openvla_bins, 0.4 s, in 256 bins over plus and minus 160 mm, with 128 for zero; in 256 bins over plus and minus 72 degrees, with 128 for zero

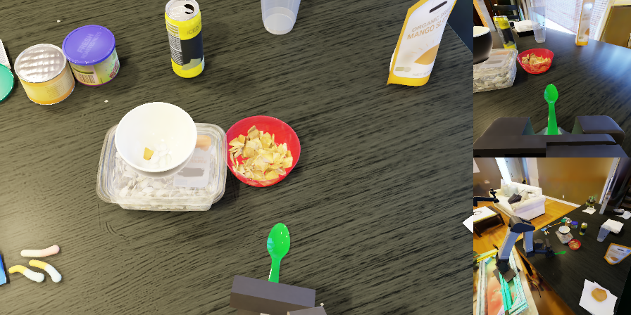R 47 195 795, 17 -58 80, 98 17 -9, 16. Camera 788, 0 -54 -84

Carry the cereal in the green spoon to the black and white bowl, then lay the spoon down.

128 129 128 128 128 128 140
